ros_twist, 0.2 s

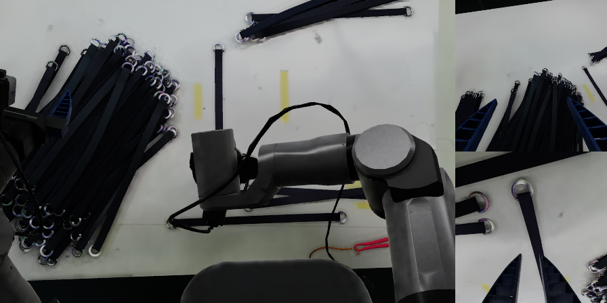R 334 5 35, 18 -4 -98, 21 98 0, 25. L 431 321 250, 78 -22 -59, -25 -97 2, 102. Camera 144 8 1172, 18 -1 -98, -4 -100 0

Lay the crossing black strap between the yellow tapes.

right_twist: {linear: {x: -0.104, y: -0.086, z: 0.017}, angular: {x: -0.02, y: -0.01, z: -1.58}}
right_gripper: {position: 0.025}
left_twist: {linear: {x: 0.000, y: 0.000, z: 0.000}, angular: {x: 0.00, y: 0.00, z: 0.00}}
left_gripper: {position: 0.102}
